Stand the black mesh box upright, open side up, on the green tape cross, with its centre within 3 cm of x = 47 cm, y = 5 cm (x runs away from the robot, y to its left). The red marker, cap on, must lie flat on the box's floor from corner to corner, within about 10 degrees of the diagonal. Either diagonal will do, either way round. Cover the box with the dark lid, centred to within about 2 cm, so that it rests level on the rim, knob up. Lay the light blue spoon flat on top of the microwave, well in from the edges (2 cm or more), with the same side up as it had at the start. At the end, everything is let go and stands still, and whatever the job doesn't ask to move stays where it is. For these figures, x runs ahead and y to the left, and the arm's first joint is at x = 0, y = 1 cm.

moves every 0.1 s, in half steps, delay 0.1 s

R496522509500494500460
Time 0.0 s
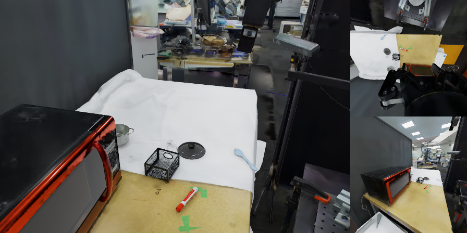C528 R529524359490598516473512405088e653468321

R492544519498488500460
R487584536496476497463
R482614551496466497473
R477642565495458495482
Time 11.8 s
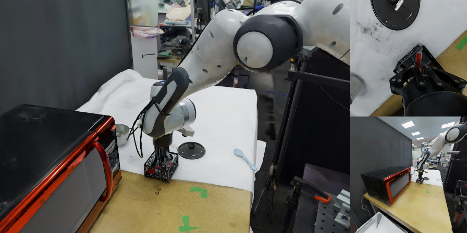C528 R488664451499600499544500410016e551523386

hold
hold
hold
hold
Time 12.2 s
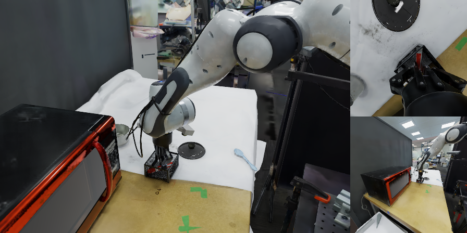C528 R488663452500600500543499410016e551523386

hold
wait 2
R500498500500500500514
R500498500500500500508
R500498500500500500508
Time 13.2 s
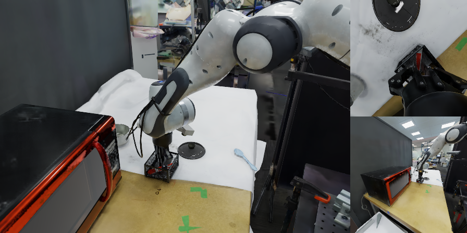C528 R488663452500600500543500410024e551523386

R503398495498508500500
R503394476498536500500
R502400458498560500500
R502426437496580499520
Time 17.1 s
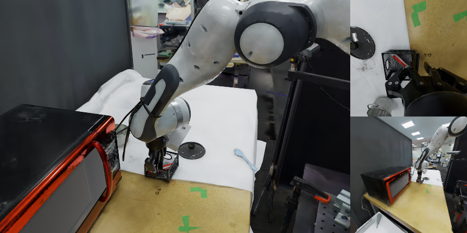C528 R484656436501600500465500406044e545515373

R491506506498500500460
R495508505498500500460
R498508502498500500468
R500504500498500498478
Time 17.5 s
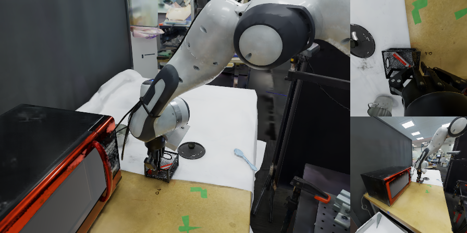C528 R483657437500600500465500406017e545515373

R500502498498500498488
hold
hold
R504498499
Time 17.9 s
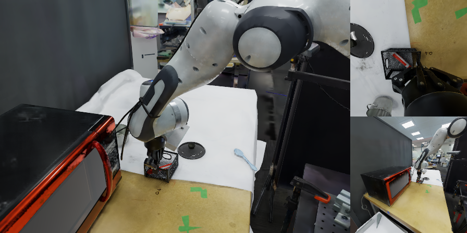C528 R482657437500600499465499406003e545516374

R504498499
R504498499
R504498499
R504498499
R504498499
R504498501
R505478497
R505458493
R519440455
R531426416
R549432367
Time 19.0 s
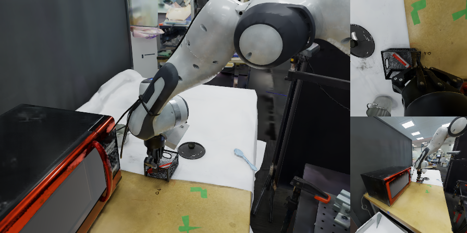C528 R483655435501600498466499406003e546513372

R561442337
R573458321
R578468314
R579476320503502507497
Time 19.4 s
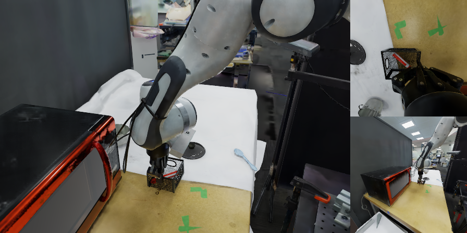C528 R489650414503600498467499406003e547501362

R577480328503504507497
R572484343503504507497
R567486356503504507497
R553486390503504507497
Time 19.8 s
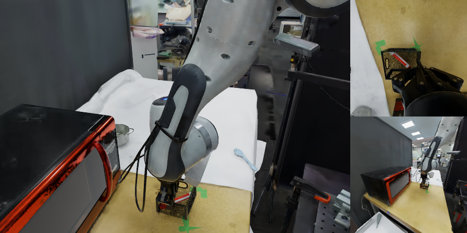C528 R498652387503600498467499406003e550493352

R540484420505504507497
R524480462505506507497
R513478488505506507497
R506476501503506507497
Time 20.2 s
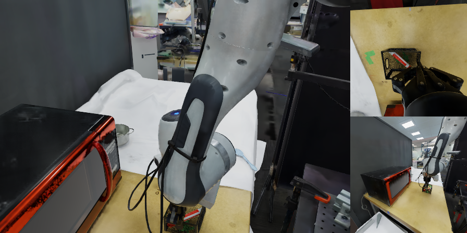C528 R504653374504600498467499405003e551490347

R503476507502504509497
R501478506502504509497
R503480507503504507497
R504482503503502505497
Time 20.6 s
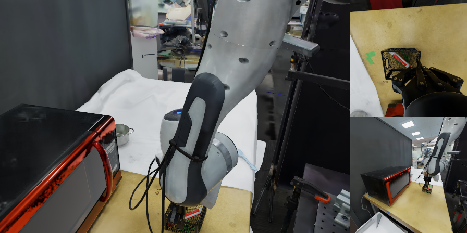C528 R504652374502600499466499406003e552490347

R502486498
R500492498
hold
hold
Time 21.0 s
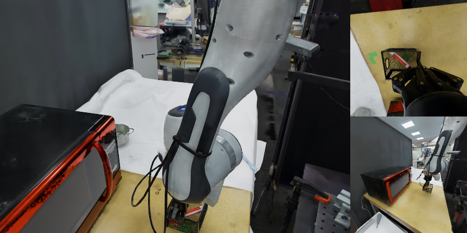C528 R504649374500600499465500406003e553488347

R498504500
R498504500
R498504502
R500504502
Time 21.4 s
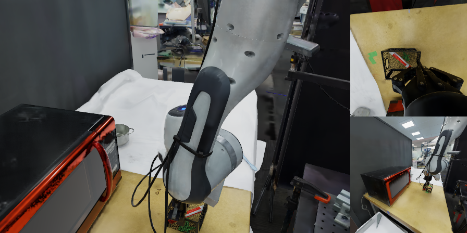C528 R504649374500600499465499406003e553487347

R499504504
R499504504
R499504504
R499518504
R499530504
R500542502
R496548501
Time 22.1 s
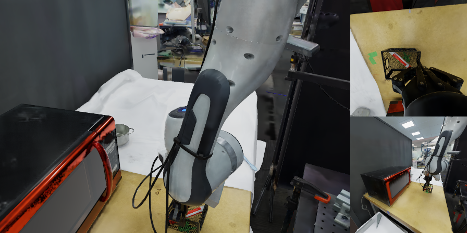C528 R505650374501600500465500406003e552488346

R492544498
R490540500
R488528500
R487518502
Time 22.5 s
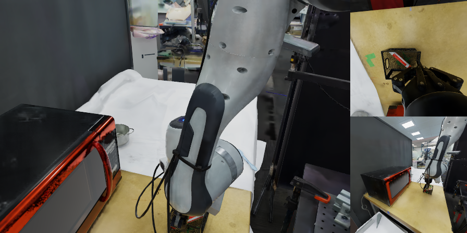C528 R506656374501600501466501406003e550492347

R488510500
R488506500
R488504498
R490506498
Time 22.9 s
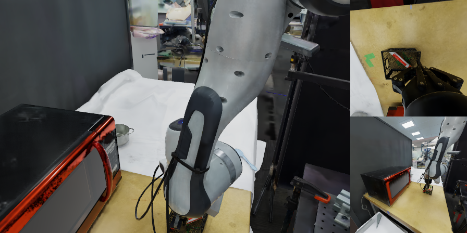C528 R505657374501600501466501406003e549493348

R492506498496502501537
R496504499498500502537
R498504500498500502535
R500502498500500500525
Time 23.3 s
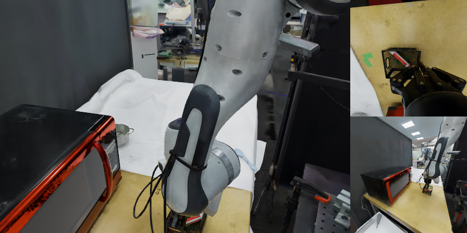C528 R504657374500600500465500406019e549494349

R502502498500500500516
R500502498500500500507
hold
hold
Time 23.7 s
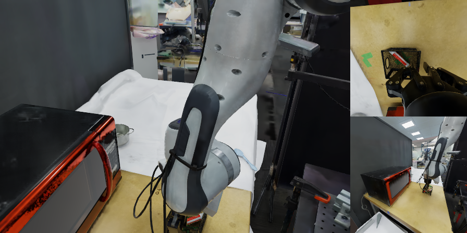C528 R504657374500600499465499406039e549493350

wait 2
R500480500
R502460500
R502420502
R505384505
R517374536
R530378565
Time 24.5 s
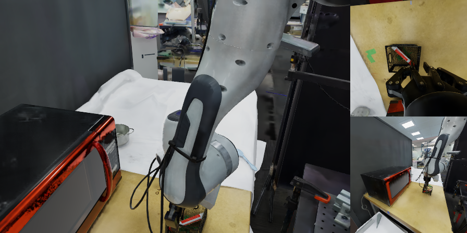C528 R502651377498600501466500406039e552490349

R541406602497502493523
R548434628497500493523
R548462646497498493520
R545480654495498493510
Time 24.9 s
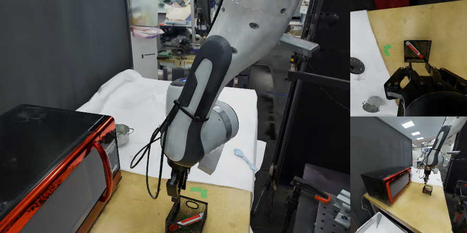C528 R504638393498600501464500407056e559482352

R536492658495498493500
R529502661497496495500
R522512664497496495500
R522520664497496493500
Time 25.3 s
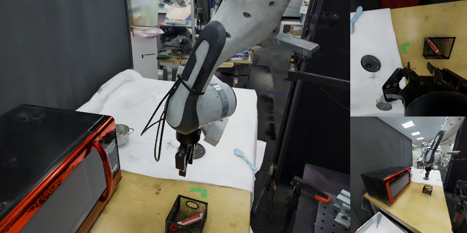C528 R509635418497600501464500407061e561483363

R520526665497496493500
R518530665497496493500
R518532667497496493500
R517534669497496493500
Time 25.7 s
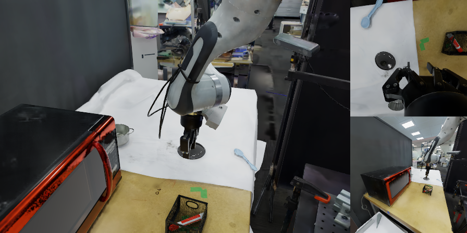C528 R513638443498600501464500407061e561490376

R516536666497496493500
R514540664497496493500
R513546651497496493500
R509552640497496493500
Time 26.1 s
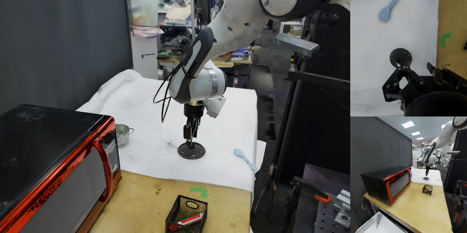C528 R517642467498600500464500407061e562501388

R504552605497496493500
R498552573497496493500
R494538540499496496500
R492520519499496496500
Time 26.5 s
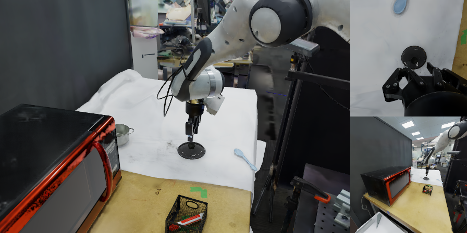C528 R518649482498600500464499407061e563514397

R495506507497496495500
R497496504497496495500
R502492502497498493500
R504492501497498493500
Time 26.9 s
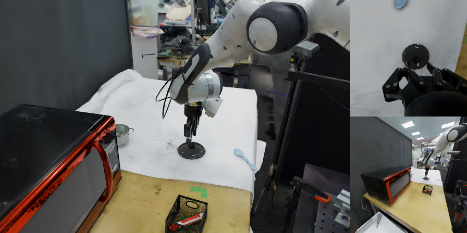C528 R517652484498600500465500406061e563518398

R504496501
R504498501
hold
hold
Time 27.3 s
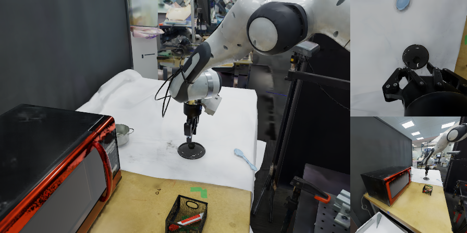C528 R517651484500600499466499406061e563518399

hold
hold
hold
hold
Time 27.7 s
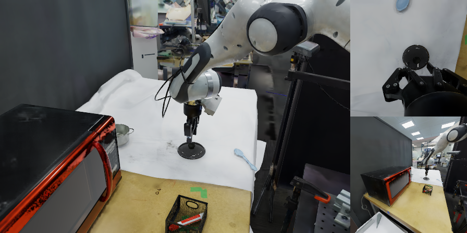C528 R518651484501600499465499406061e563518399

hold
R500516500
R500532500
R500548500
R498560502
R497554505
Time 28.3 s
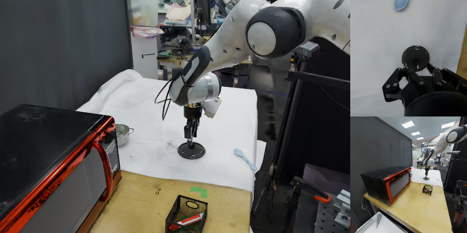C528 R518655483502600498465499406061e563520399

R496546509
R493528513505500505500
R493514513505500505500
R493504513505500505500
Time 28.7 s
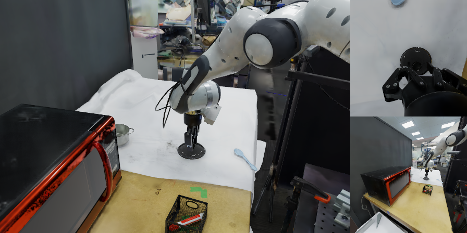C528 R518661483502600498465499406061e562525400

R494500511
R494498509
R495500507
R497502505502500502460
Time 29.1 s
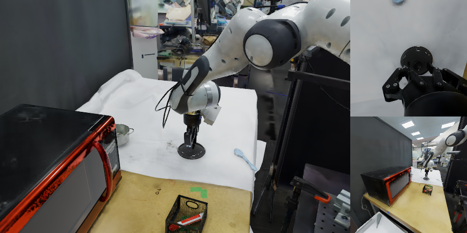C528 R518661484501600499465499406061e562526400

R500502502502500502460
R500502500500500500460
R500502500500500500460
R500500498500500500461
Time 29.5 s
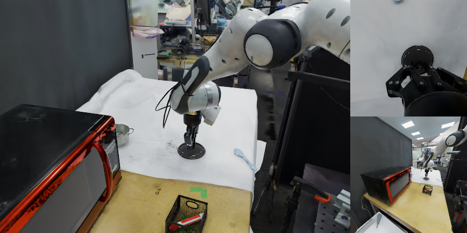C528 R518661484500600499465500406035e563526401

R500500498500500500468
R500500498500500500468
R501480496500500500468
R500462492
R496440458
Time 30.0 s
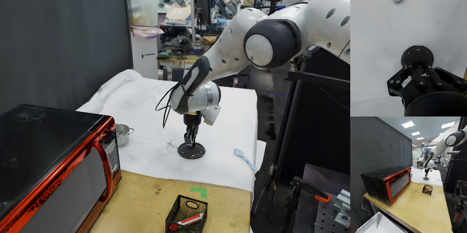C528 R517661484500600500465500406031e562525400

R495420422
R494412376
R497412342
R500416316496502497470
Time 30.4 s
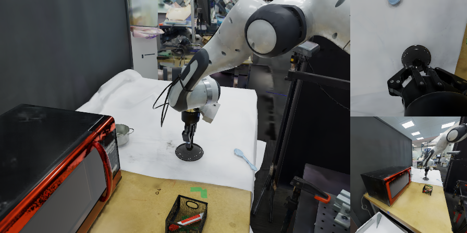C528 R514654477500600501466501406024e561517396

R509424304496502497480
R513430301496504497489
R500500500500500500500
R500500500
